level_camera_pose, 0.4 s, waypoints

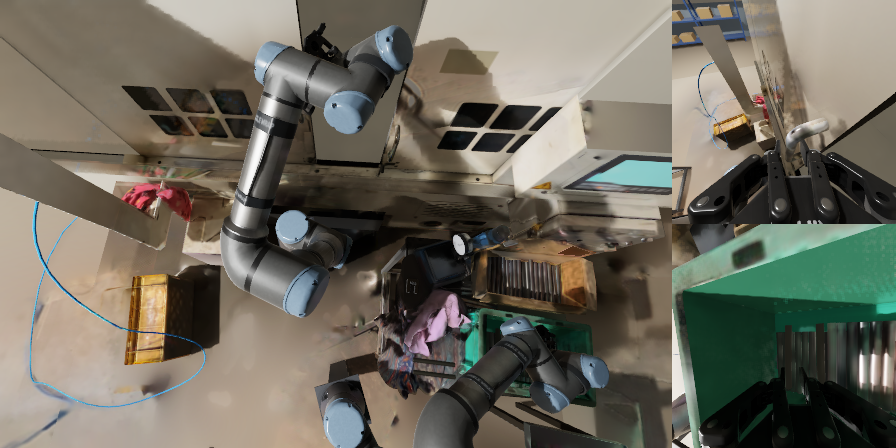R 539 1161 -104, -34 94 6, 92 35 -18, 26. L -94 669 523, -64 73 25, 37 0 93, 34. Camera 1258, 0 96 28, 100 0 0
R635790224466594506592535482026 L476667381436573525537500593034

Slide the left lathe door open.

R629803223466594506592535482026 L477667380436573525537500593016
